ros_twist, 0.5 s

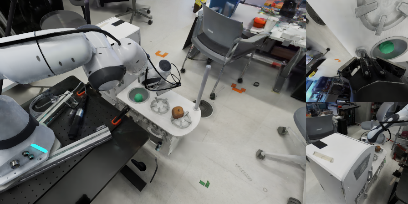R 719 34 58, 22 39 -89, -94 34 -9, 13. Camera 101 -501 900, 47 41 -78, 67 -74 0

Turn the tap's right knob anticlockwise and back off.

twist: {linear: {x: 0.000, y: 0.000, z: 0.001}, angular: {x: 0.00, y: 0.00, z: 0.00}}
gripper: {position: 0.013}
